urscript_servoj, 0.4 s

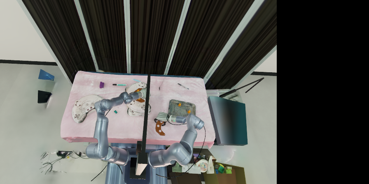R joints 55 -86 -20 -52 -117 59 34, 338 -181 19, -48 22 -85, 42 91 0, 47, tips -23 88 126, -37 130 140, -40 79 98, -50 82 79, -68 78 74. L joints -94 -84 -10 -61 69 1 30, 534 -11 172, 26 35 -90, 37 -90 -24, 97, tips -8 65 138, 4 153 140, 15 78 86, 28 81 72, 46 79 68. Camera -146 24 1382, 51 0 -86, 4 -100 3
servoj([0.9591, -1.5023, -0.3517, -0.9125, -2.0497, 1.0253, 0.5994]) # right
rq_move(140) # right
set_thumb([-0.023, 0.088, 0.126]) # right
set_index([-0.037, 0.130, 0.140]) # right
set_middle([-0.040, 0.079, 0.098]) # right
set_ring([-0.050, 0.082, 0.079]) # right
set_little([-0.068, 0.078, 0.074]) # right
servoj([-1.6329, -1.4699, -0.1675, -1.0651, 1.2036, 0.0190, 0.5288]) # left
rq_move(14) # left
set_thumb([-0.008, 0.065, 0.138]) # left
set_index([0.004, 0.153, 0.140]) # left
set_middle([0.015, 0.078, 0.086]) # left
set_ring([0.028, 0.081, 0.072]) # left
set_little([0.046, 0.079, 0.068]) # left

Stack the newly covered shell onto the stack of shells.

servoj([0.9377, -1.3986, -0.3053, -1.1201, -1.9548, 0.9296, 0.4792]) # right
rq_move(177) # right
set_thumb([-0.023, 0.088, 0.127]) # right
set_index([-0.037, 0.131, 0.140]) # right
servoj([-1.7537, -1.3706, 0.2815, -1.3578, 0.6827, 0.4625, 0.6308]) # left
rq_move(22) # left
set_thumb([-0.008, 0.065, 0.137]) # left
